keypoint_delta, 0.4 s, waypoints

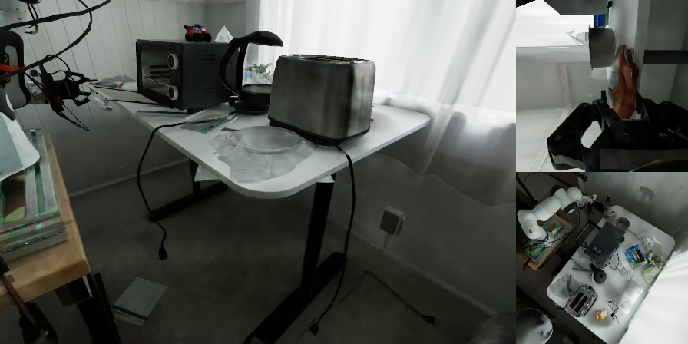R -685 214 1111, 74 -1 67, 0 100 3, 44. Camera 236, 1 49 87, 100 -2 0

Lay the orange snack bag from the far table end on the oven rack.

R504496503497499506497508502
